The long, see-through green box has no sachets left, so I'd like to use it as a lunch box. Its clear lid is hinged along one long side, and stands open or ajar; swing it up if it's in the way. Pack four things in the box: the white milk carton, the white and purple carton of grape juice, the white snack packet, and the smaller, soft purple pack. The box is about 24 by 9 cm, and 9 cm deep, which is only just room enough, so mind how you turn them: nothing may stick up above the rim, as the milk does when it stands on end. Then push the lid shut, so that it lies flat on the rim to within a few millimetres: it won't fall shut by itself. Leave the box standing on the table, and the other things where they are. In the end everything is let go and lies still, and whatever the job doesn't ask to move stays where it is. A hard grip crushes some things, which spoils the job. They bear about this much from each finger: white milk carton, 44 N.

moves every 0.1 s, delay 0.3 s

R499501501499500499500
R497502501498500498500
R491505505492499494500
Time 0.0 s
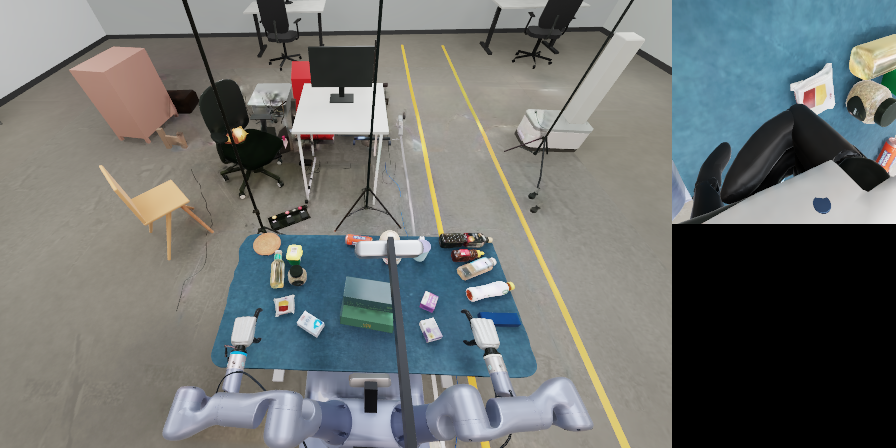C551 R621782344454579541500454589100e639707269 L418780348530585544504453588100e402706272

R486509508486499489500
R479511511485499489500
R475512512485498490500
R472514513486497489500
R471516513488497488500
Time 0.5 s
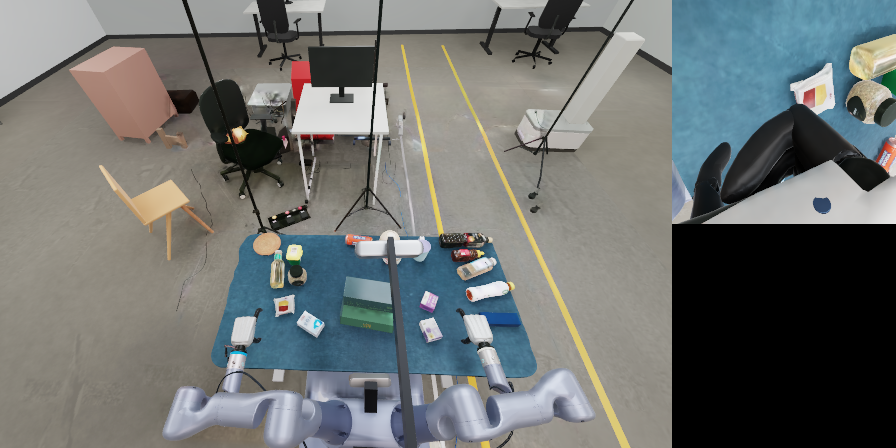C551 R618786346468591526493470595100e638703275 L418780348530585544504453588100e402706272

R478510508493498494500
R480510505495497495500
R484513504495497491500
R479512505496497493500
R486508504498498496500
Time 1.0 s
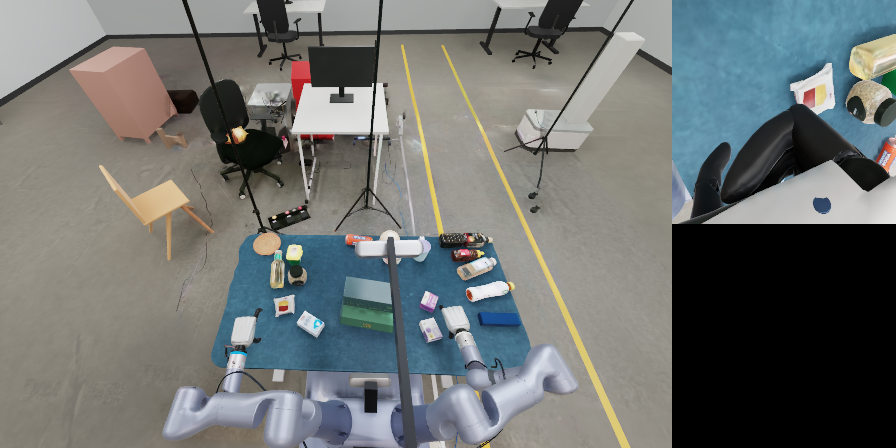C551 R608792351486599507485491598100e635702288 L418780348530585544504453588100e402706272

R490507502499498496500
R493507501499498494500
R493507501499499495500
R494507501500499496500
R495506501500499497500
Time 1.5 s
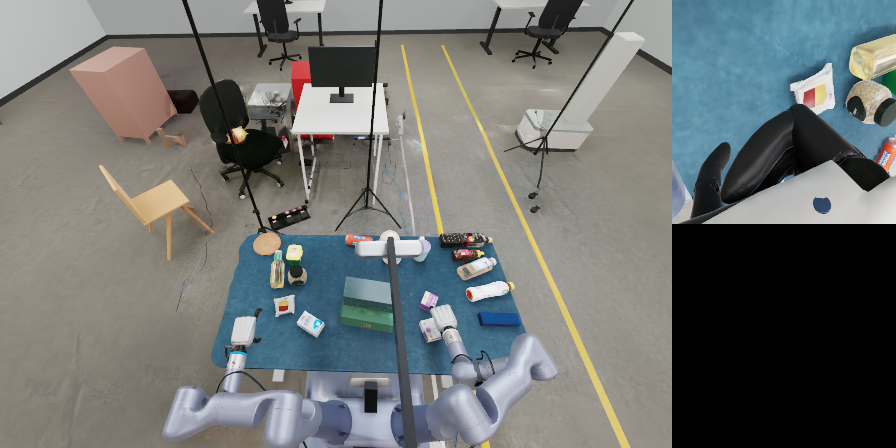C551 R601797353498600502480497598100e631708296 L418780348530585544504453588100e402706272

R495506500500499496500
R495506501500499496500
R495505500499499497500
R499502500
hold
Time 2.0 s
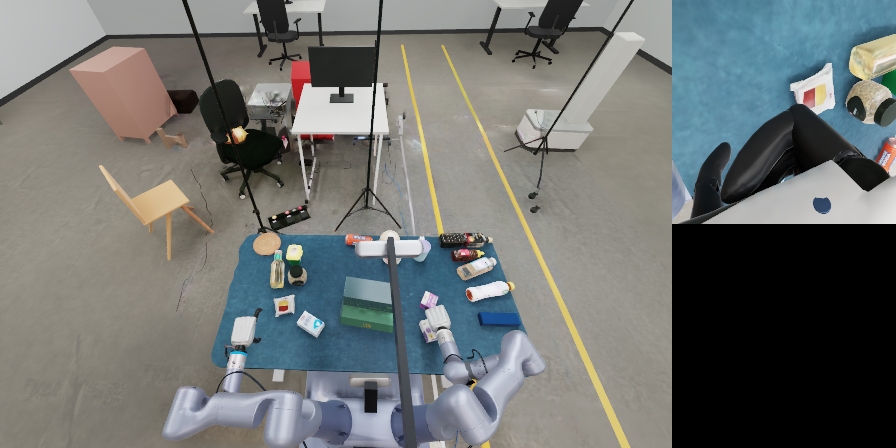C551 R599800353505600502478499597100e628713300 L418780348530585544504453588100e402706272

hold
hold
R500502499502500501500
R500503498503500501500
R502513493508500502500
R502519490513500503500
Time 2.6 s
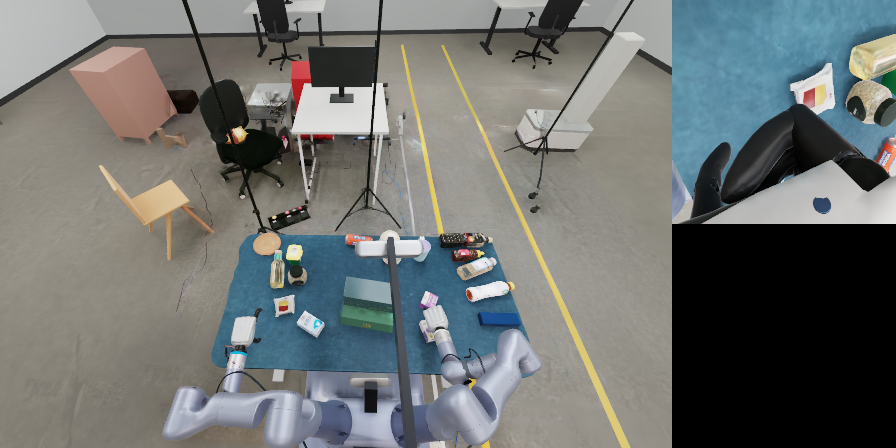C551 R598801354506600503477499597100e627716299 L418780348530585544504453588100e402706272

R503517489508500502500
R501512496
R500510502
R498510505
R497508508
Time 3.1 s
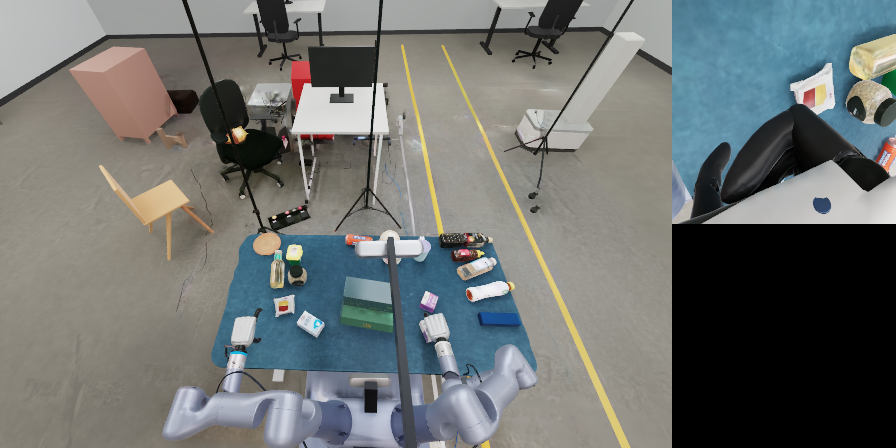C551 R599807351502599516477485596100e627727293 L418780348530585544504453588100e402706272

R497505509
R498505506497500499500
R498506503493500498500
R498506502492500498500
R498503501495500499500
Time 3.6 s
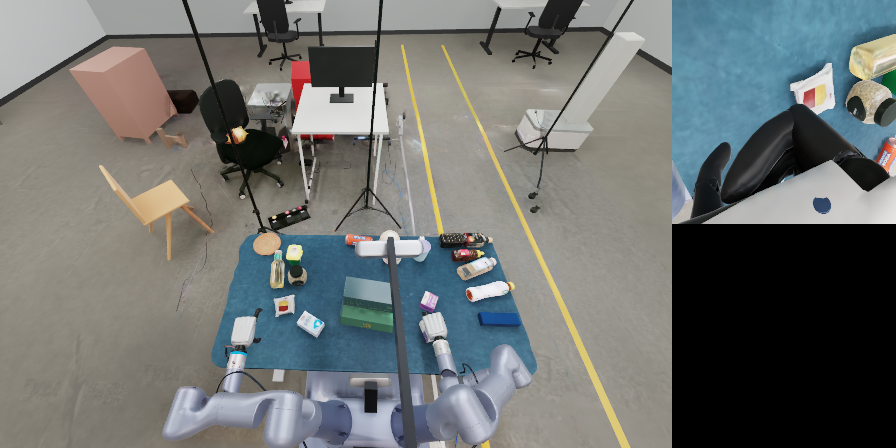C551 R598811354504599514477488597100e625729295 L418780348530585544504453588100e402706272

R499503501496500500500
R499505501494500499500
R499502501496500499460
R498499501499500501460
R499499501500500500460
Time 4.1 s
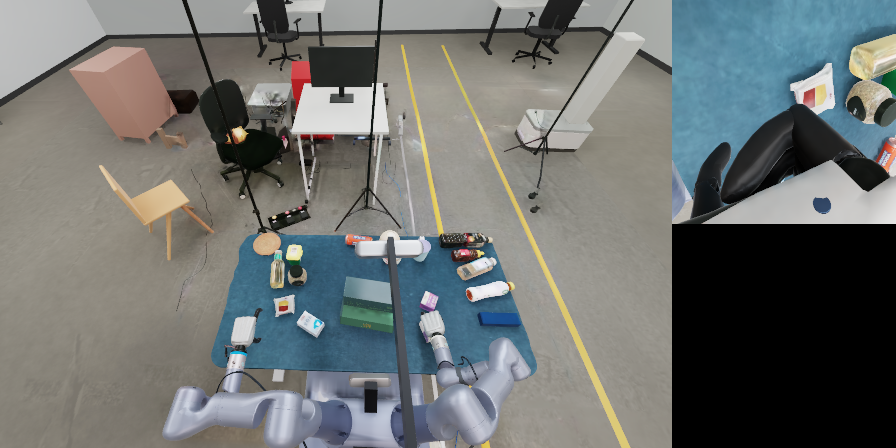C551 R598814354507600502477500597100e625726299 L418780348530585544504453588100e402706272

R499499502501500500460
R499499502501500501460
hold
hold
hold
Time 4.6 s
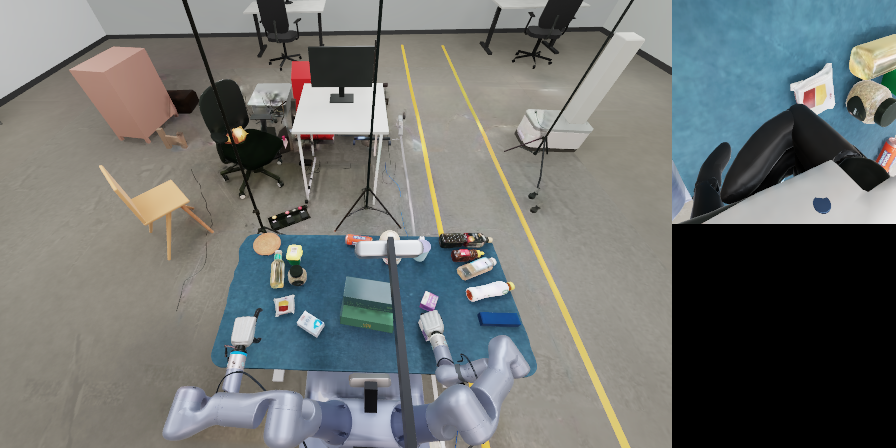C551 R598814354506600501477500597083e625724300 L418780348530585544504453588100e402706272

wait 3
R499487500500496500490
R499475500500493501490
R494469501500487502490
R489468501499482503490
R482469502499480503490
R479471503500480502490
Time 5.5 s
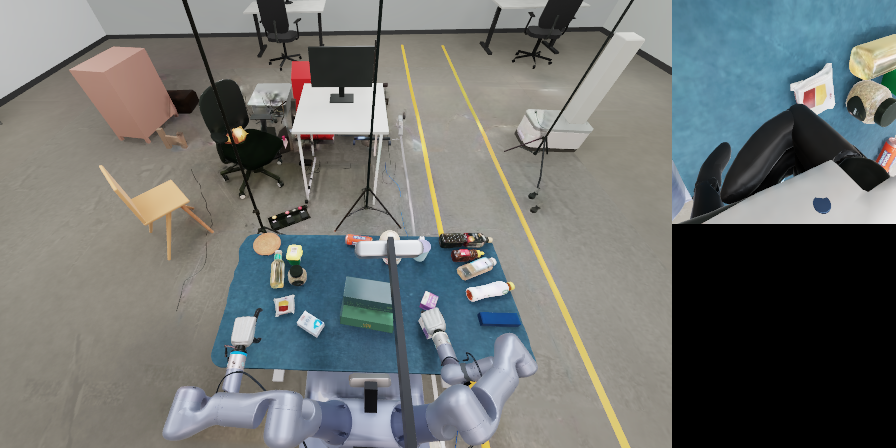C551 R597806355503600502468499595083e627715299 L418780348530585544504453588100e402706272

R474476504500481501490
R474480505500483500490
R470483505500483501490
R469484507501484501490
R469486508502485500490
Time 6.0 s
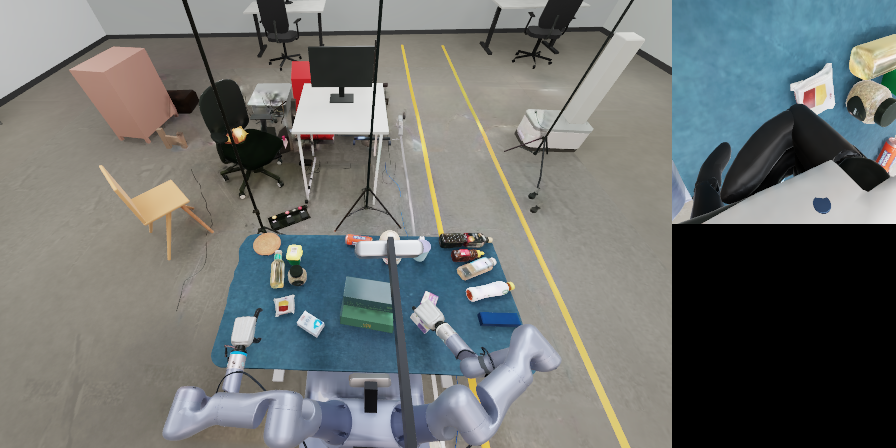C551 R585792357497600502438497578083e629696300 L418780348530585544504453588100e402706272

R468488508502485499490
R467491508502485499490
R467492509502486499490
R466495509501486498490
R464496508501485498490
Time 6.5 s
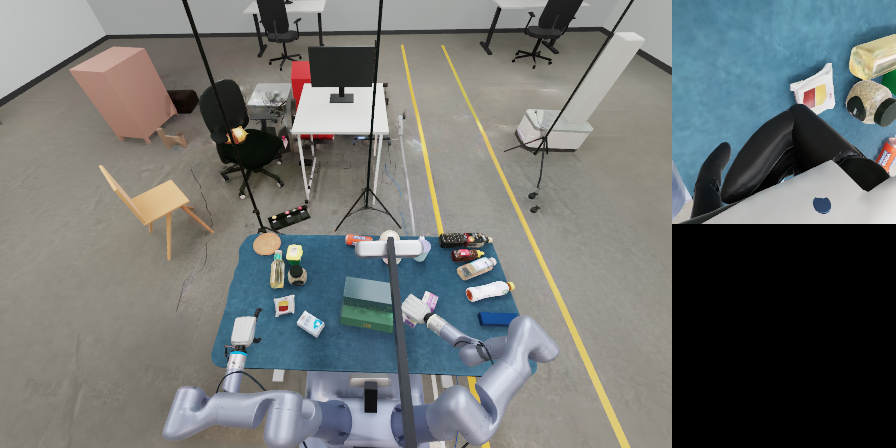C551 R568786361496600503419495558083e624690304 L418780348530585544504453588100e402706272

R478498505501491499490
R482500505502491498490
R480502505501490497490
R478501505501489497490
R487501503500494499490
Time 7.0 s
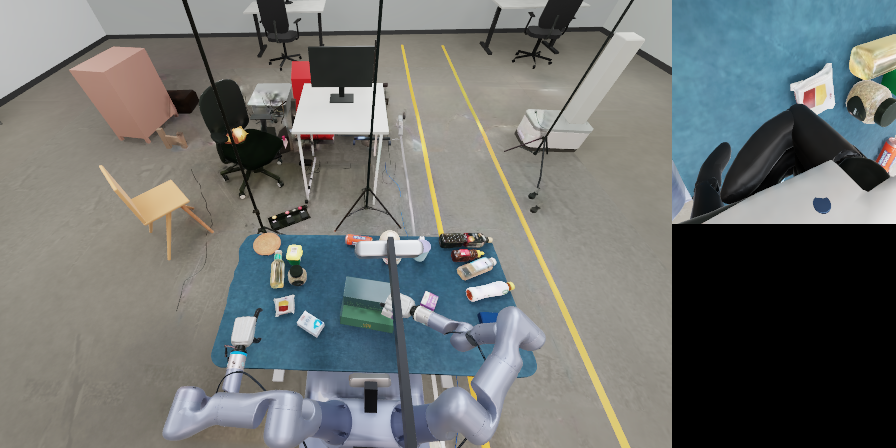C551 R555784364498600504409497540083e618689310 L418780348530585544504453588100e402706272

R490502502501495499490
R490504501500495498490
R489503501500495498490
R492503502500496499490
R493503501500496499490
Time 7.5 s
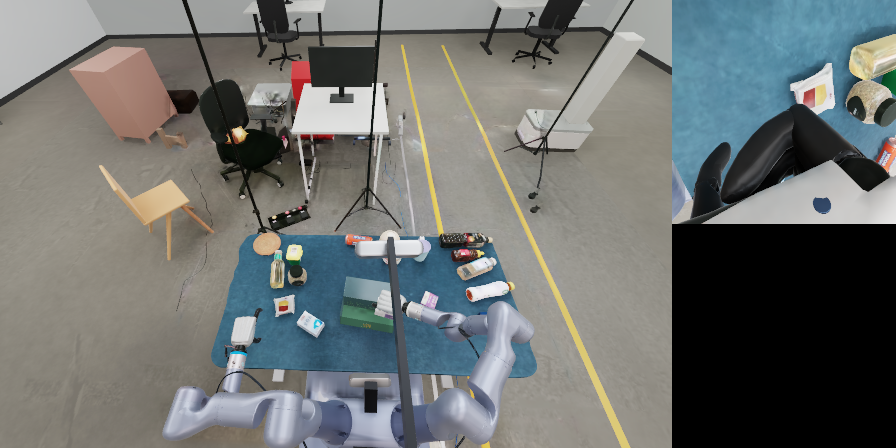C551 R547784366501600505404500528083e614689314 L418780348530585544504453588100e402706272

R493503501501496499490
R492502501501497499490
R492502501500497499490
R494501501
R498501500
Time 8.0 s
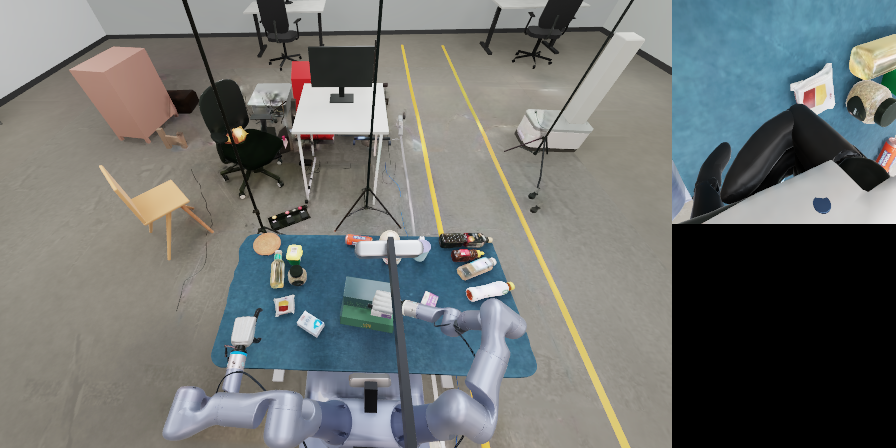C551 R544786367503600506402502522083e611689316 L418780348530585544504453588100e402706272

hold
hold
hold
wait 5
R499503500499500501490
R499505499499499501490
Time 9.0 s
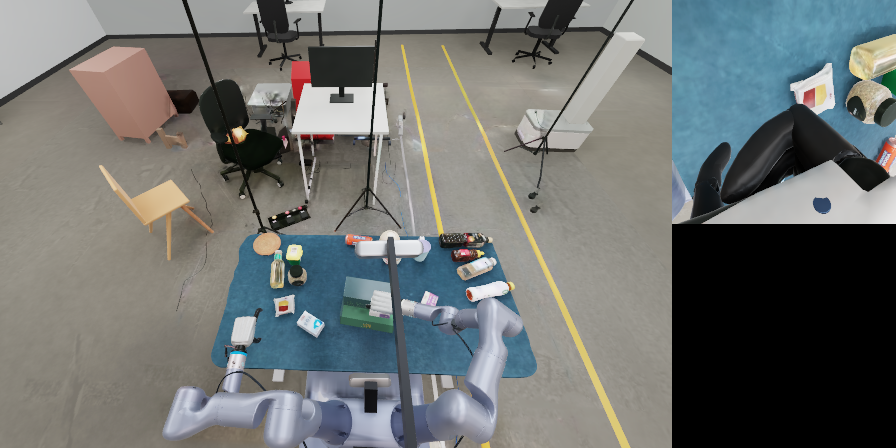C551 R542786367503600506402502520083e609691318 L418780348530585544504453588100e402706272

R500518499499498501490
R500530499
R502536499
R501531499
R500521500
R500517500
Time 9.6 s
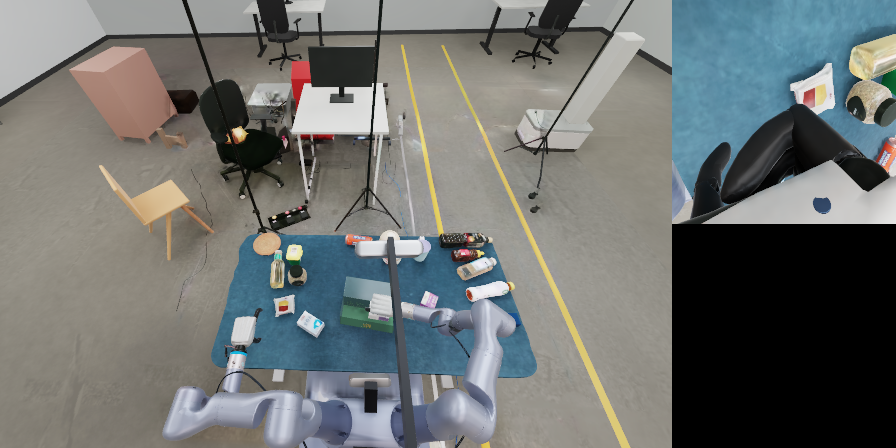C551 R542797367502600504402501518083e608698319 L418780348530585544504453588100e402706272

R500515501
R501514500
R501511500
R500509500
R500505500
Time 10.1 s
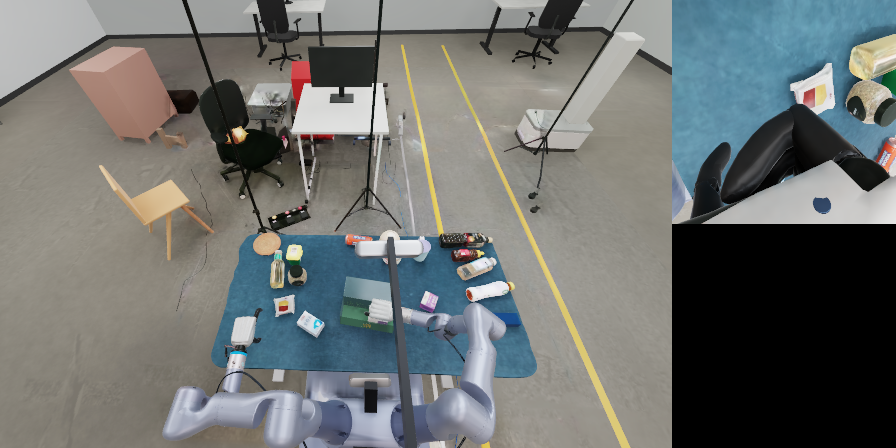C551 R542806367502600504402501518083e607707320 L418780348530585544504453588100e402706272

R501504500
R501506501
R501508500
R500507500
R500505500
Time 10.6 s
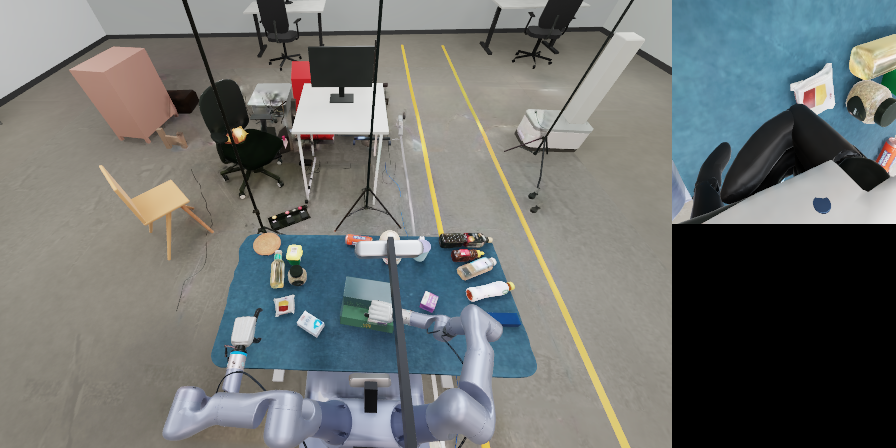C551 R542809367502600504402501518083e606711321 L418780348530585544504453588100e402706272

R501502500499500500521
R501500500499500500521
R501499501500500500516
R501500502500500500505
R502500501
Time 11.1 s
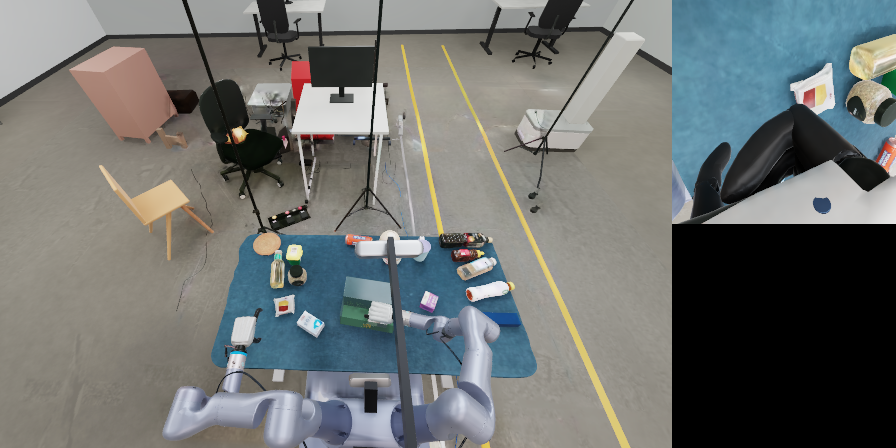C551 R542811366501600503402501518090e605713321 L418780348530585544504453588100e402706272

hold
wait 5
R500497500
R500493500
R499473501
R499454501
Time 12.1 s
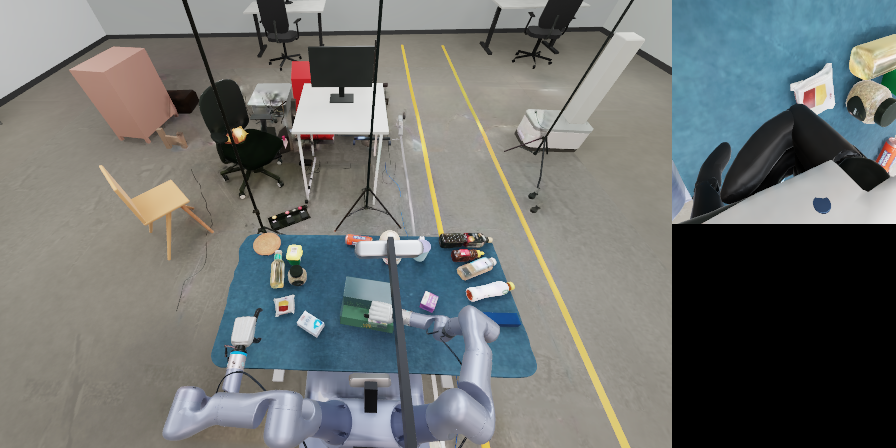C551 R542811367501600503402501518093e606710320 L418780348530585544504453588100e402706272

R500451503502501501500
R504459502501502501500
R517473505501504501494
R527481509502506502494
R534491509501506502500
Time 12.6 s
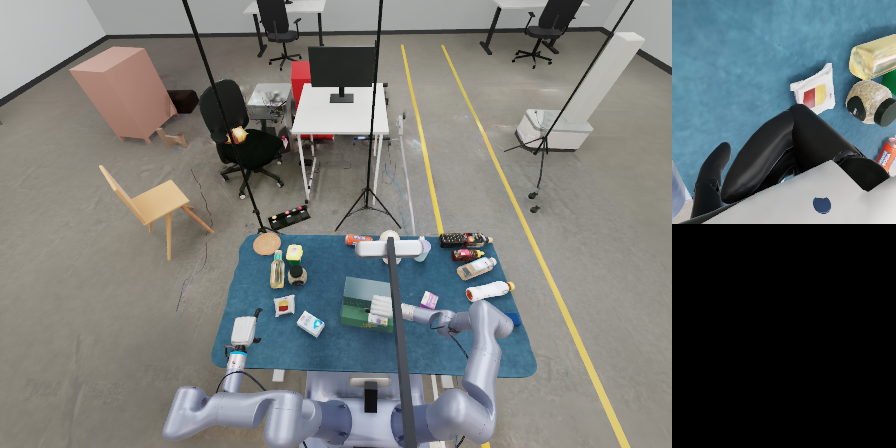C551 R543793367501600503402500519093e609697319 L418780348530585544504453588100e402706272

R534496509501505501500
R536499511502505500500
R536501511501505500500
R536503512501505500500
R535504512502504500500
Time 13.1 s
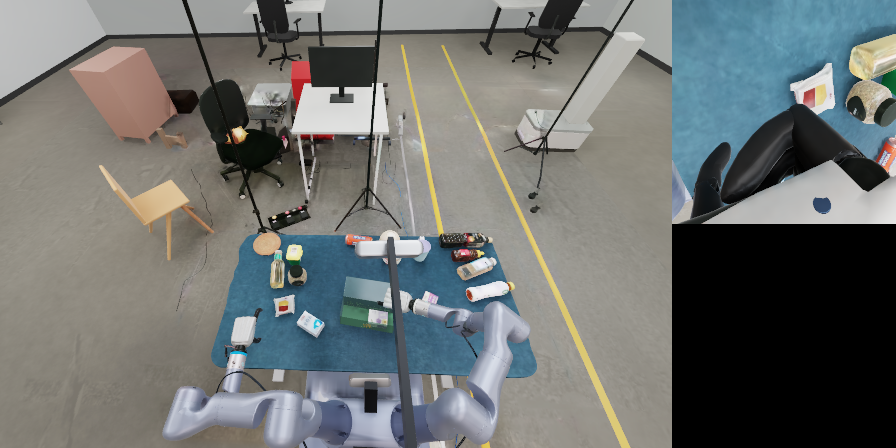C551 R558787371498600506404497528092e615692314 L418780348530585544504453588100e402706272

R534507511501504500500
R534508511501505499500
R533508512501505499500
R533509512500505499500
R533511512501506498500
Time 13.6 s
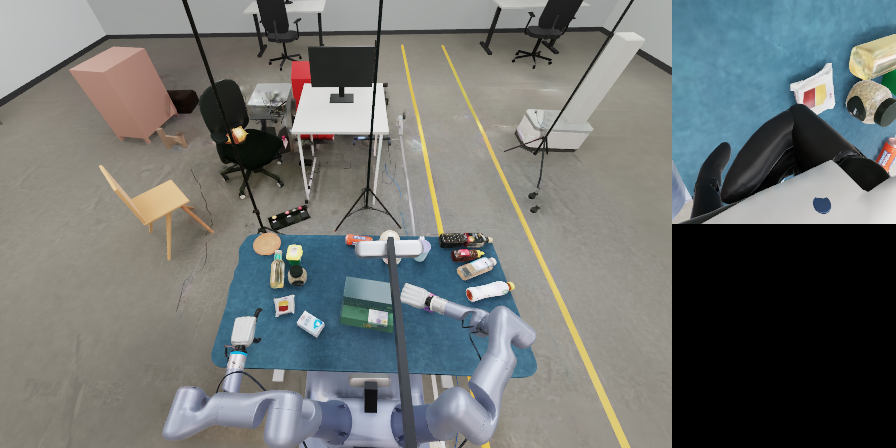C551 R577790376499600508407496537092e618696312 L418780348530585544504453588100e402706272

R532512512501506498500
R518508506500504500500
R516507506501504499500
R517509507501505499500
R519510508501505498500
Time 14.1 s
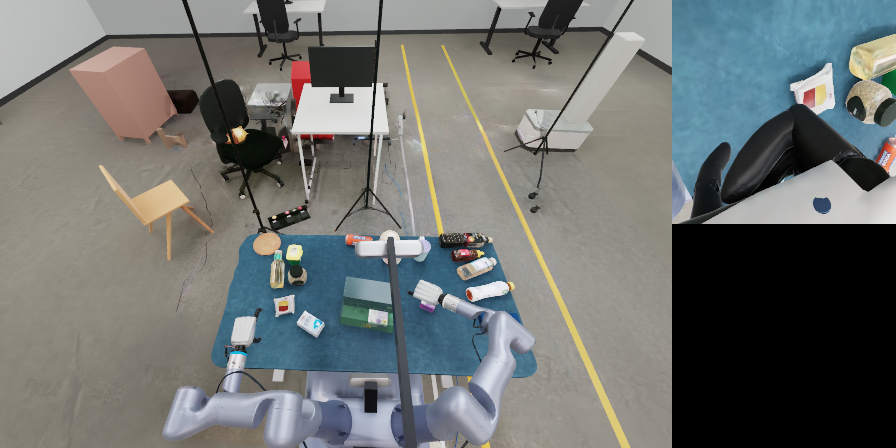C551 R592794381502600508411498545092e620702310 L418780348530585544504453588100e402706272

R510506505500503499500
R508505504500503499500
R509507504501504499500
R509508503501504499500
R506506503500503500500
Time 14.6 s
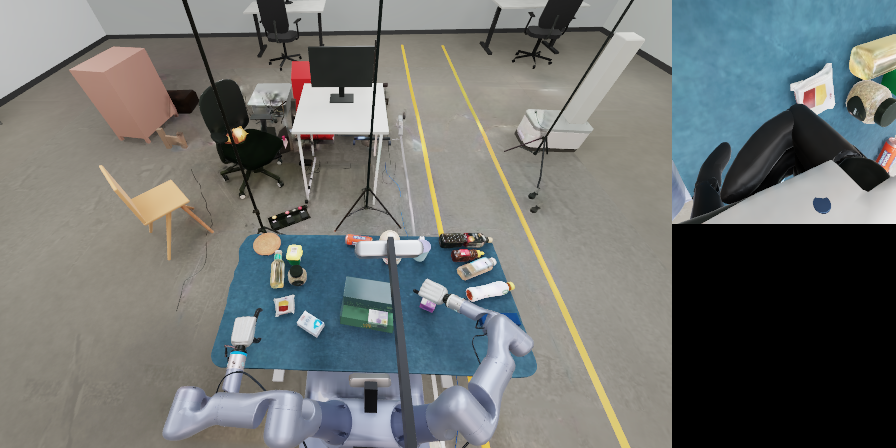C551 R598797384504600509414499551092e621706310 L418780348530585544504453588100e402706272

R505504504500502500500
R506504504501502499500
R506505503501503499500
R505505502500503499500
R503503502
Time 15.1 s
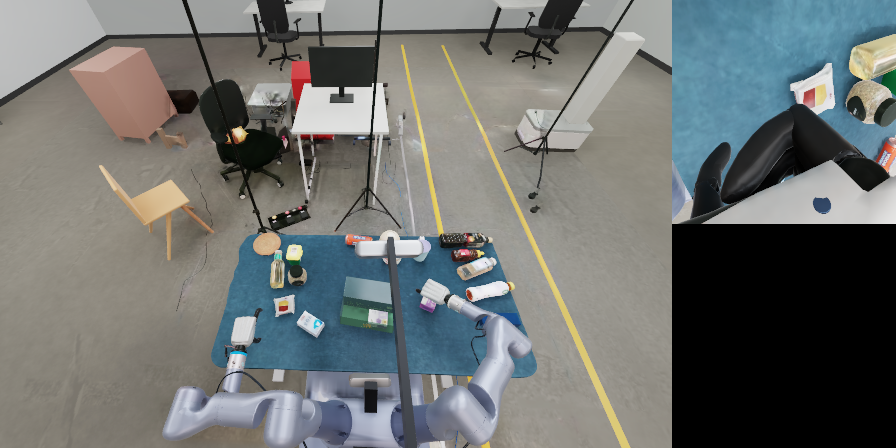C551 R602800385506599509416500554092e621708309 L418780348530585544504453588100e402706272

hold
hold
hold
hold
R500507500
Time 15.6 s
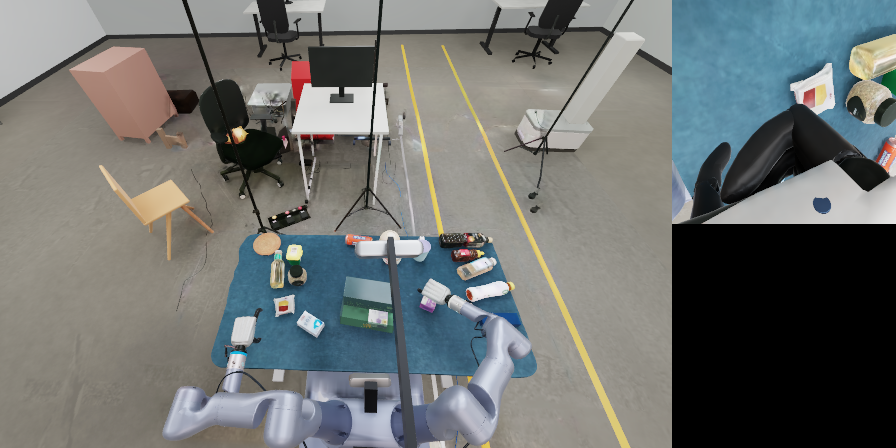C551 R603801386507599509418501557092e621710309 L418780348530585544504453588100e402706272

R500514500
R500517499
R500515499
R500512499
R500510499
R500508499
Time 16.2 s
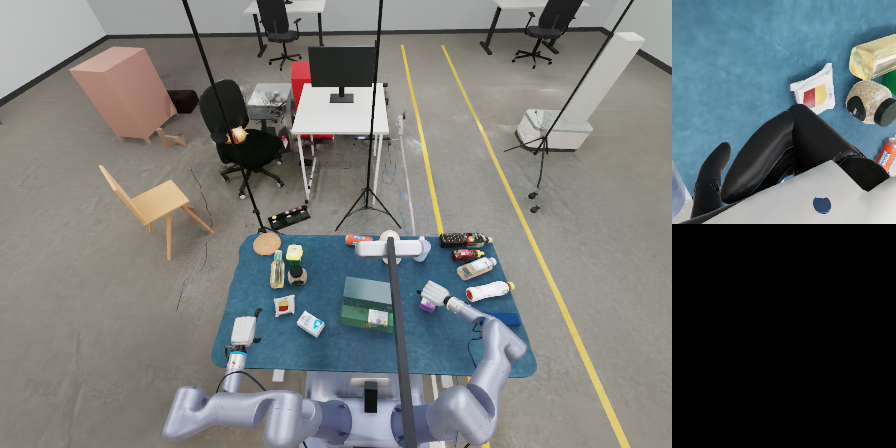C551 R604807386507599509418501557092e620715309 L418780348530585544504453588100e402706272

R500508499
R500508499
R500508499
R500507499
R500503499500500500460
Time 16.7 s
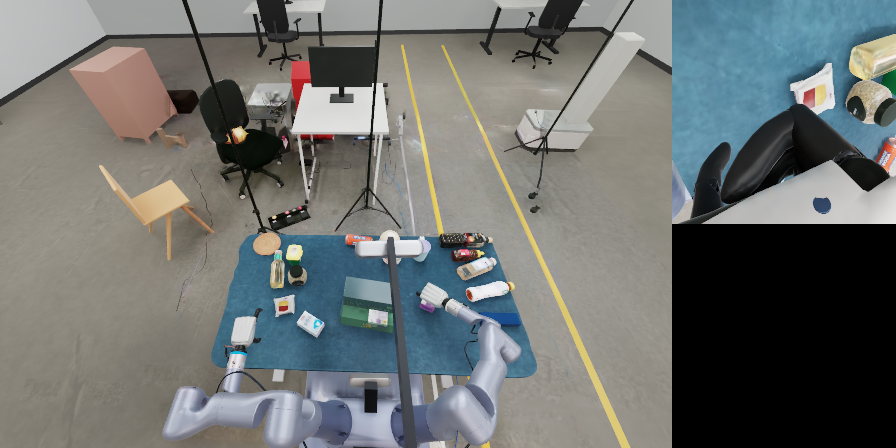C551 R603811386507599509418501557092e618720309 L418780348530585544504453588100e402706272

R500501499500500500460
R500500500500500501460
R501500500500500500460
R500500500500500500460
R500500499500500500460
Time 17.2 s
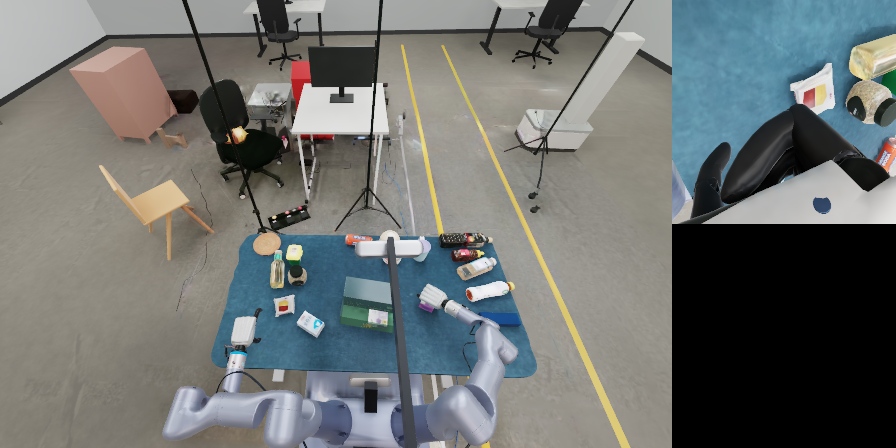C551 R603813386507599509418500557055e618722309 L418780348530585544504453588100e402706272

hold
hold
hold
hold
R500488500501499501490
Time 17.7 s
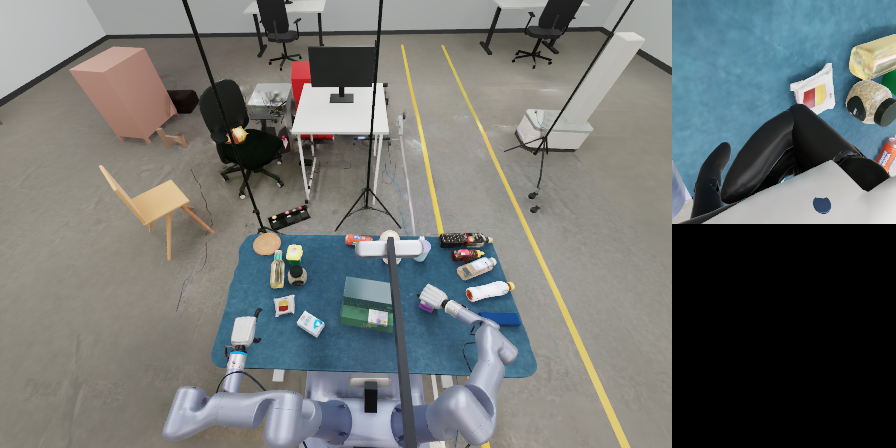C551 R603813386507599509418500557055e619720308 L418780348530585544504453588100e402706272

R499477500
R488462498504495502490
R477454495506492504490
R465455492506491505490
R457460490505491504490
R457470491503493504490
R465478493502495502490
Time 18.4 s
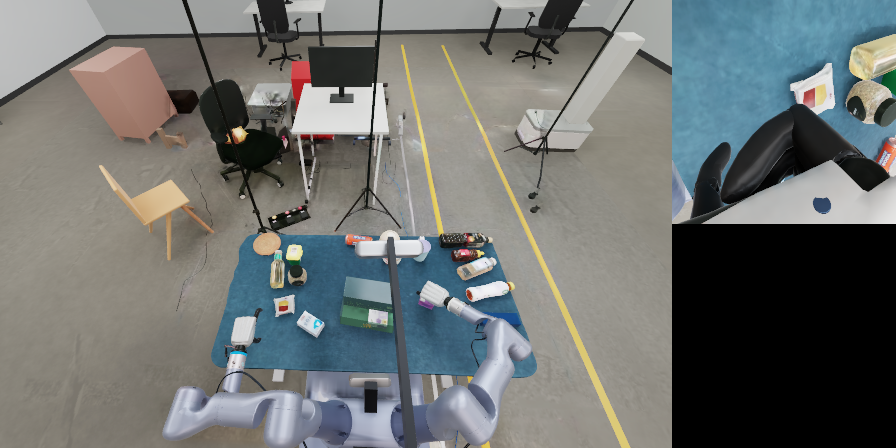C551 R596796383503599517413494549055e622708308 L418780348530585544504453588100e402706272

R468484493501496501490
R466485494501496501490
R464487494501496501490
R464488494501496501490
R464490494500496501490
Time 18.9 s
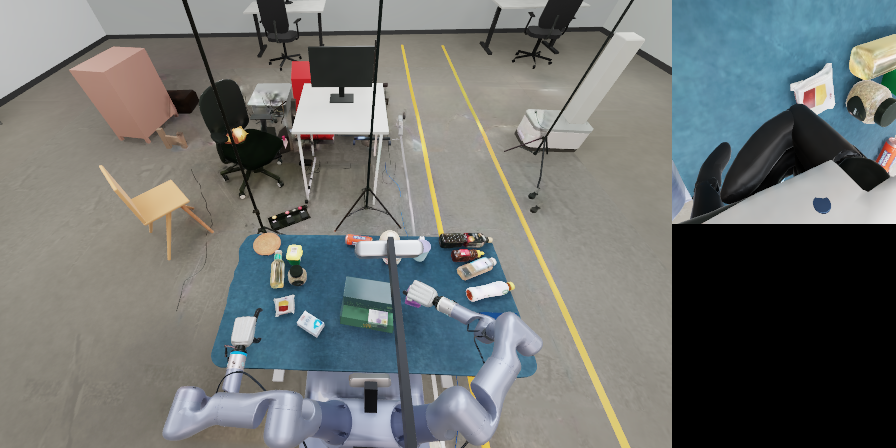C551 R578785379498598520409490540055e622697309 L418780348530585544504453588100e402706272

R463491494500496500490
R463492494500496500490
R462494494499496500490
R463496495499497499490
R461497495499496500490
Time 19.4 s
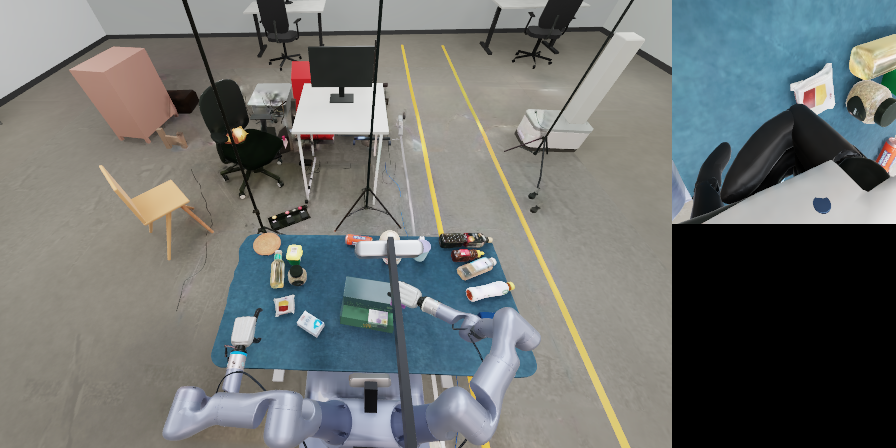C551 R560781376497598520406490533055e618693311 L418780348530585544504453588100e402706272

R461499494498496500490
R461500495498496499490
R460501495496496499490
R461502495496496499490
R465504497497496498490
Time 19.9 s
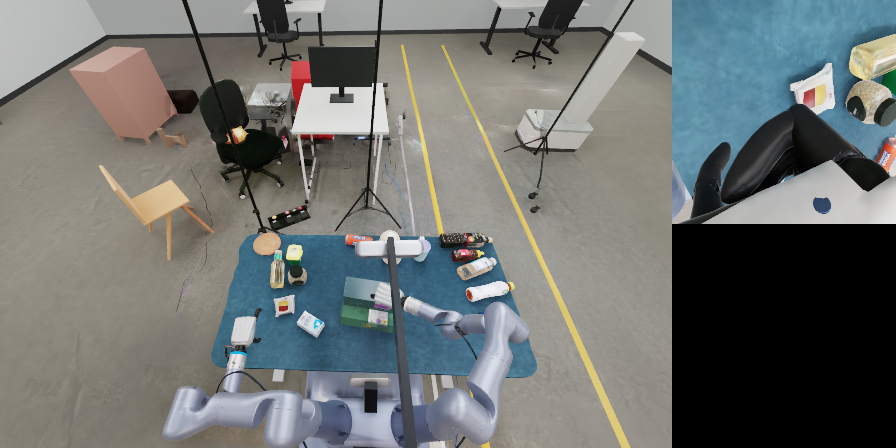C551 R542780375498598518404493529055e612693316 L418780348530585544504453588100e402706272

R471505498497496498490
R476503499498497499490
R486501500
R489502499500499499490
R488503499500499499490
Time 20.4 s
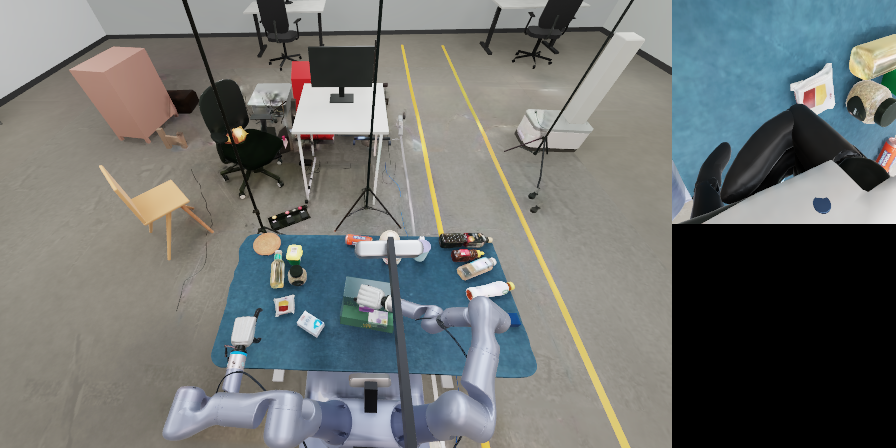C551 R526782373500599511403497523055e604693321 L418780348530585544504453588100e402706272

R486502498499498500490
R489502500
R491502501
R492502500499499500490
R491501500
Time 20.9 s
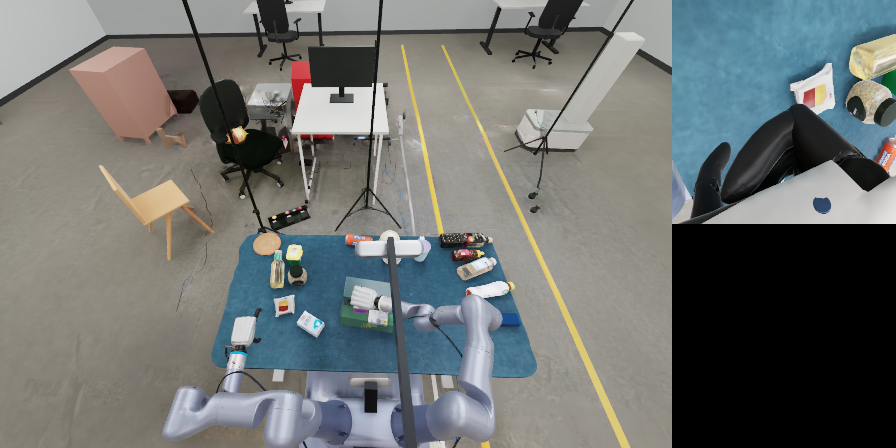C551 R522784373501599510402499522055e600695323 L418780348530585544504453588100e402706272

R491500500
R493500499
R496500499
R497499500
R498499500
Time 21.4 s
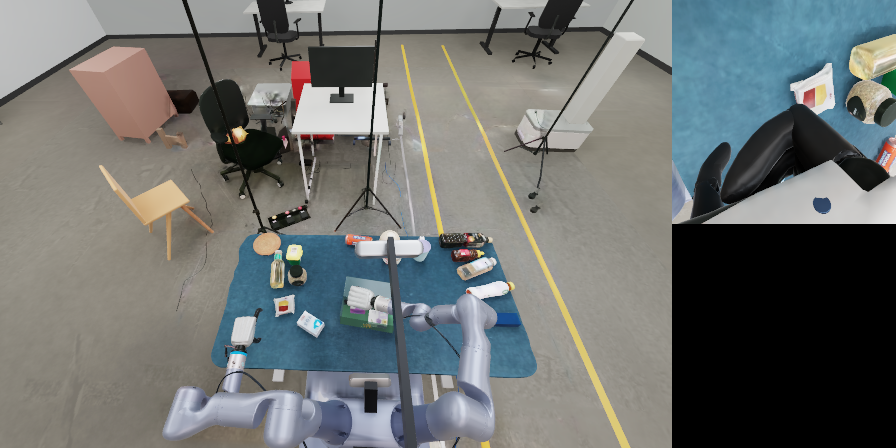C551 R519785373501600509402499521055e598695324 L418780348530585544504453588100e402706272

R498499500
R498499500
R498499501
hold
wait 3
R500504499
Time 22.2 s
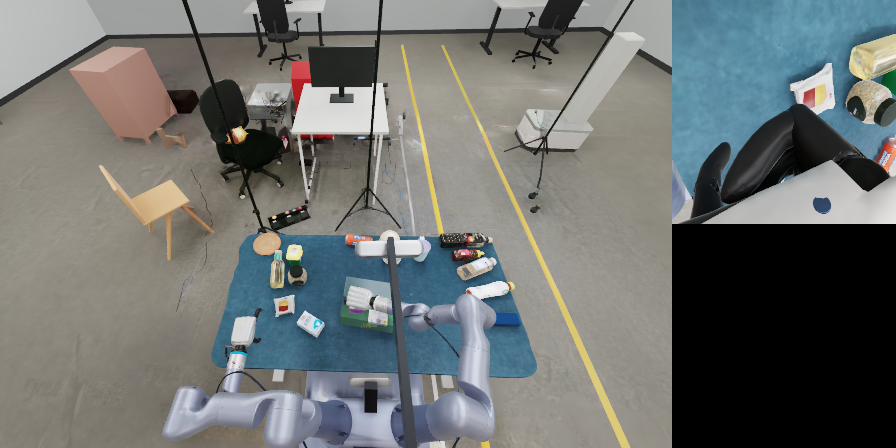C551 R518785373501600509402499521055e597697325 L418780348530585544504453588100e402706272

R499508499
R500522499
R501533500499502500490
R502537499
R501531500
R502522500
R502518500
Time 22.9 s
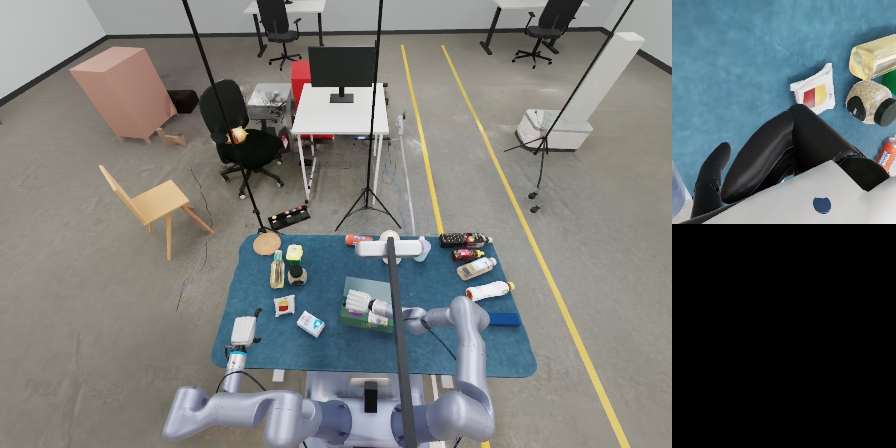C551 R517796372501600509402499522055e596704325 L418780348530585544504453588100e402706272

R501516500
R502516500
R501512500
R501510500
R501506500
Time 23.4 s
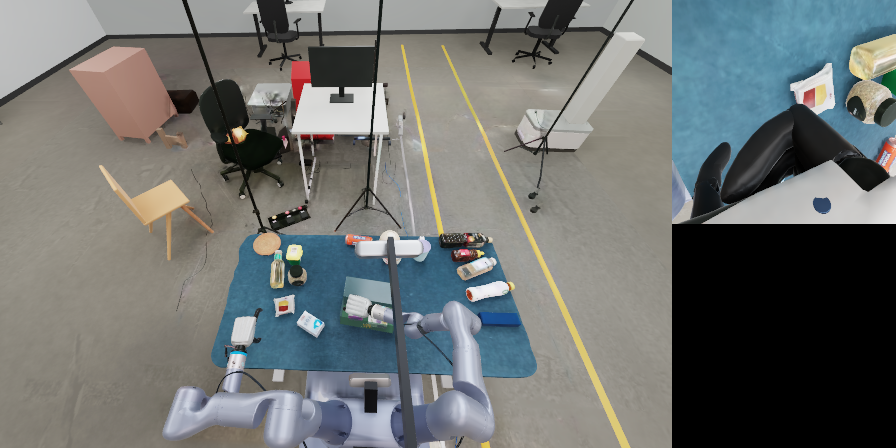C551 R517806372501600508402499522055e593713325 L418780348530585544504453588100e402706272

R502505500
R502506500
R502508500
R501508500
R501506500
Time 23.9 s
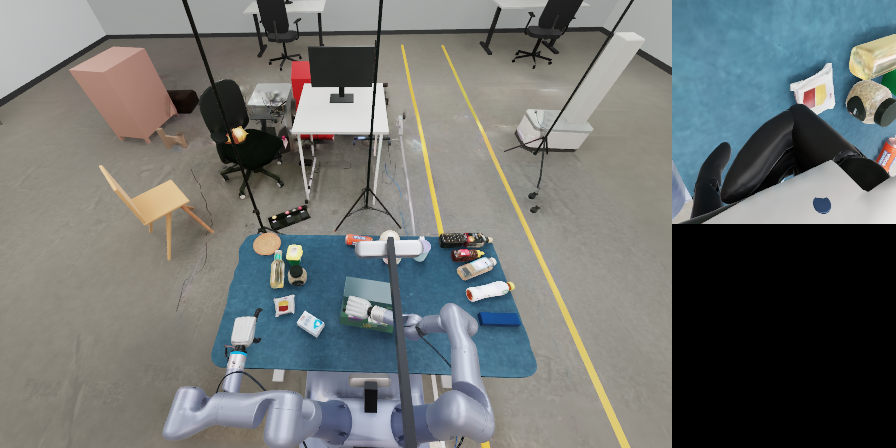C551 R517809373501600509402499522055e592716325 L418780348530585544504453588100e402706272

R501503500500500500524
R502501500500500500524
R502500500500500500519
R502501500500500500505
R502501500
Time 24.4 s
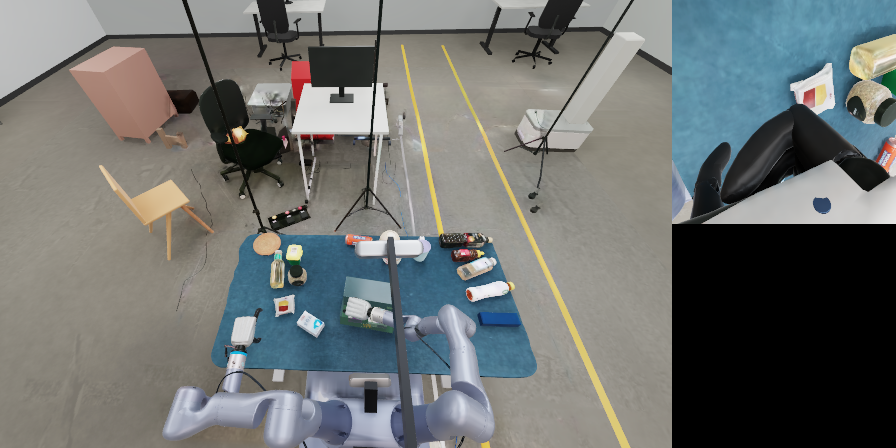C551 R517811373501600509402499522065e592718325 L418780348530585544504453588100e402706272

hold
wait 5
R500487500 L502502504500504505500
R500474500 L503504508500508510500
R498464500 L504506509499510510500
R498463499 L503506508499509509500
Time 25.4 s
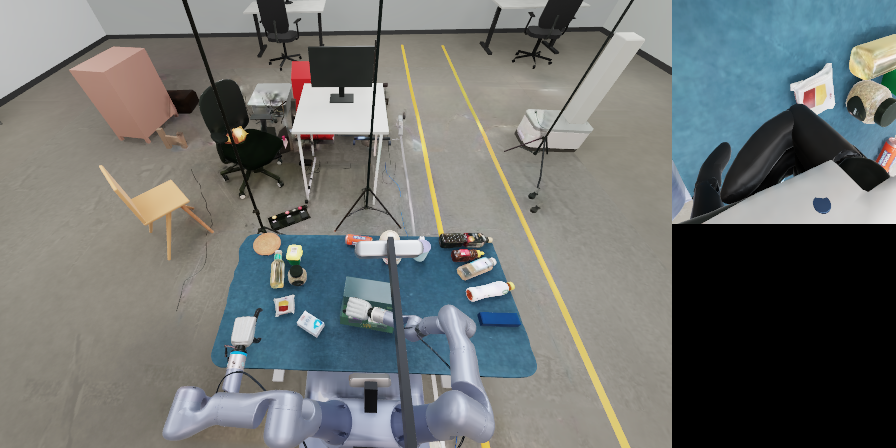C551 R518810372501600509402499522068e593715325 L418780349528585544507453588100e402706273

R499462500 L502506508500508510500
R499474500 L501504506500505507500
R509480497500502503500 L504507509499508509500
R519481493499505505500 L507510514499512513500
R528483493499510508500 L508512519499513515500
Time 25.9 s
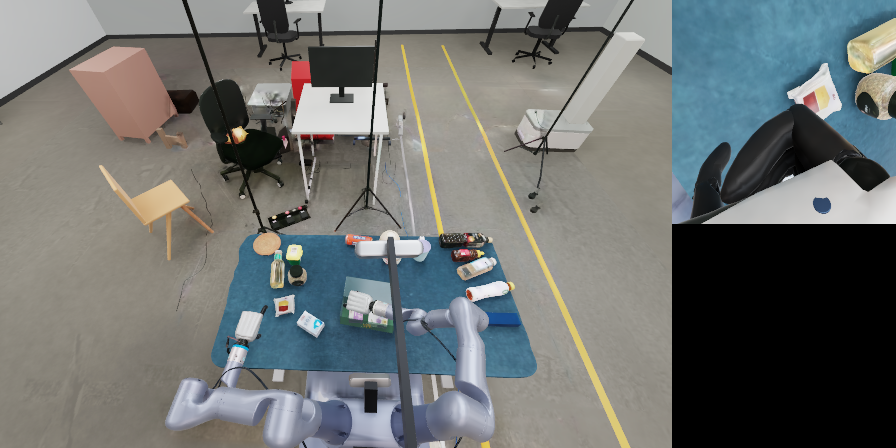C551 R518792373500600509402498522068e598704324 L419782353520589540527455585100e403706279

R530486492499513511500 L508513520499513515500
R533492490498513511500 L509514521499513515500
R534494490498512510500 L509515522500513515500
R534495490498511509500 L510516523500514515500
R534495491498511508500 L510516524499514515500
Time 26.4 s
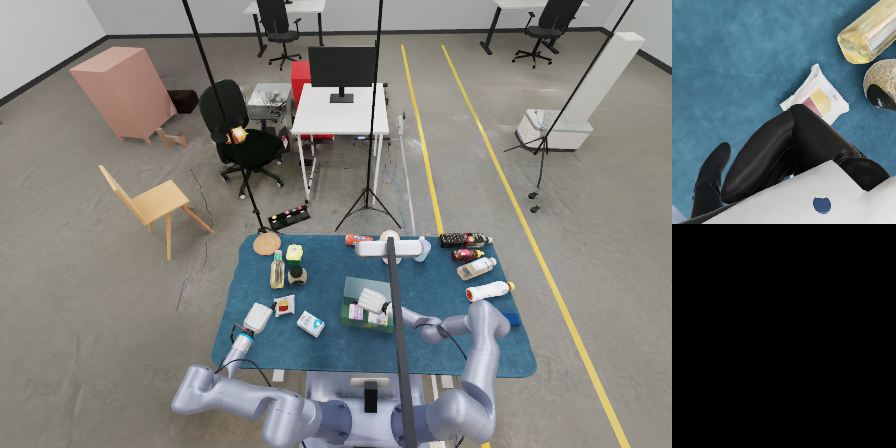C551 R532785369487599509409485538068e610701318 L423788362505593536555467577100e405707287

R534496491499510507500 L511517525499513515500
R534496490499510507500 L511517525499513515500
R534497490499510507500 L511518524499513516500
R534497491499509507500 L510517524500513516500
R535497491499509506500 L510517520500513515500
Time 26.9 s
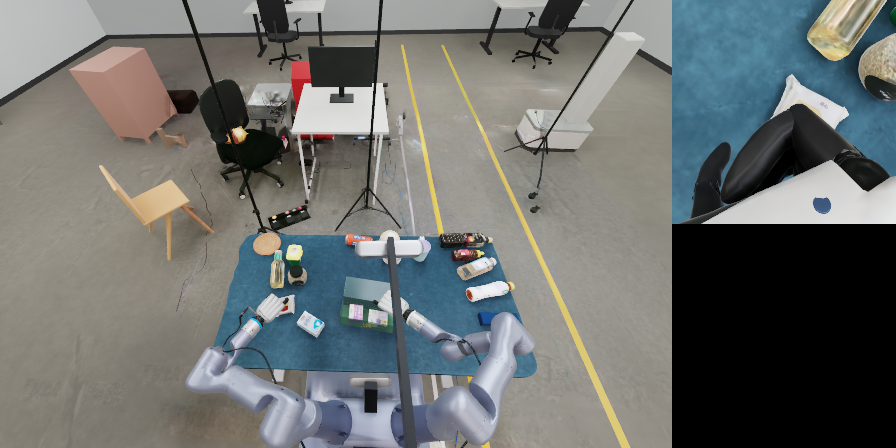C551 R549783364475596510421474555068e623703307 L429796374489592537578486560100e411710299

R536497492500510505500 L508517518499513515500
R534497491500510506500 L504510510499508509500
R533497490499510506500 L501503503500502503500
R535497491499510505500
R535496491500510506500
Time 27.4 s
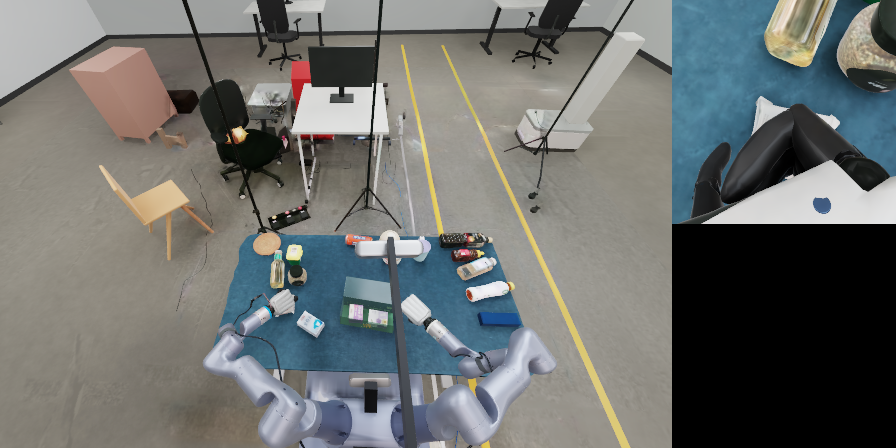C551 R567781359466593514435465568068e631703296 L433804384475588540590506543100e417713307

R535497491500510505500
R536497491500510505500
R535496492500511505500
R535497492500511505500
R534496491500512506500
